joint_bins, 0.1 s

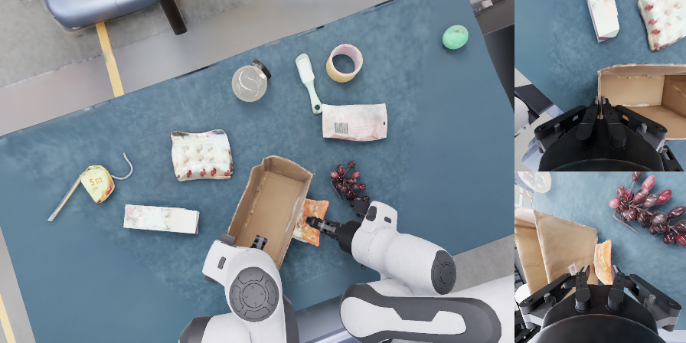R joints -62 30 80 -169 28 202 -25, 372 -82 78, 32 40 -86, -53 -68 -51, 45. L joints 29 -17 -56 -157 -22 143 -104, 349 102 132, -2 4 -100, 78 -63 -4, 5. Camera 483 48 952, 7 -3 -100, -30 -95 0

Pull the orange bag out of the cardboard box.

127 132 128 128 129 131 131 136 128 128 128 128 128 128 128 0
